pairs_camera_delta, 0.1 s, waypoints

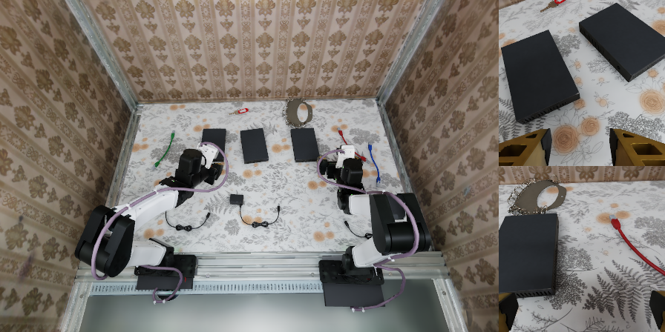R 323 -27 1021, 4 -58 81, 100 0 -5, 93. L -133 -10 998, 33 -34 88, 90 39 -18, 41. Camera 975, -3 -50 -86

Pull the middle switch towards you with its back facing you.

L: position x=+15 y=+1 z=-11 rotation rx=-0.6 ry=+0.7 rz=-0.7 grip=-2
